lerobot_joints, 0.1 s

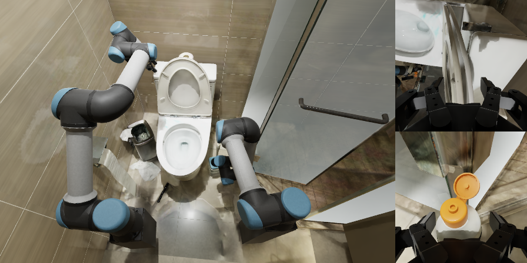R joints -173 6 100 -208 -135 -283, 452 -334 208, 23 -68 -69, -96 -29 -4, 80. L joints -190 -43 50 -107 -117 -103, 828 230 820, 7 -47 -88, 100 4 6, 56. Camera -186 43 1641, 55 -4 -84, -6 -100 0
{"right_j1.pos": -172.9, "right_j2.pos": 5.7, "right_j3.pos": 100.1, "right_j4.pos": -207.6, "right_j5.pos": -134.9, "right_j6.pos": -283.5, "right_grip.pos": 94, "left_j1.pos": -189.7, "left_j2.pos": -42.9, "left_j3.pos": 49.8, "left_j4.pos": -106.8, "left_j5.pos": -116.9, "left_j6.pos": -103.3, "left_grip.pos": 66}

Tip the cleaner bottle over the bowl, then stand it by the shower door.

{"right_j1.pos": -172.5, "right_j2.pos": 5.3, "right_j3.pos": 100.0, "right_j4.pos": -206.9, "right_j5.pos": -134.7, "right_j6.pos": -284.3, "right_grip.pos": 94, "left_j1.pos": -189.7, "left_j2.pos": -42.9, "left_j3.pos": 49.8, "left_j4.pos": -106.8, "left_j5.pos": -116.9, "left_j6.pos": -103.3, "left_grip.pos": 66}
